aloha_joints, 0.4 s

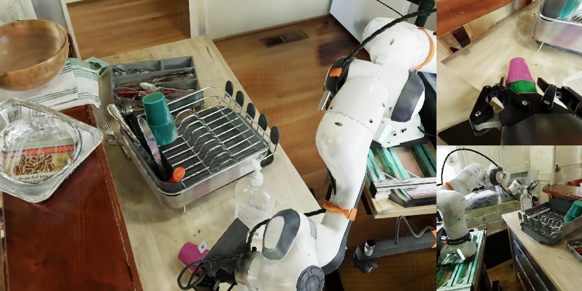R joints 50 63 1 -58 -53 106 -65, 619 464 42, 54 -53 -66, -68 -73 3, 84. Camera 644 981 1035, -7 -67 -74, -99 11 0
[0.874, 1.091, 0.009, -1.004, -0.918, 1.849, -1.136, 0.99]

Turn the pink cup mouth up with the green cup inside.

[0.930, 1.216, -0.046, -0.855, -0.958, 1.787, -1.099, 1.00]
